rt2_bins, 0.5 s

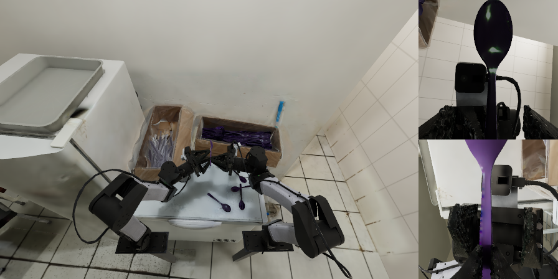R 275 -27 297, 24 97 -7, -12 -4 -99, 9. L 299 -11 290, 50 -85 15, 13 25 96, 55. Camera -116 12 940, 62 -3 -79, -1 -100 3

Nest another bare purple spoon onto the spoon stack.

0 128 128 128 128 128 128 255 129 128 128 128 128 128 102
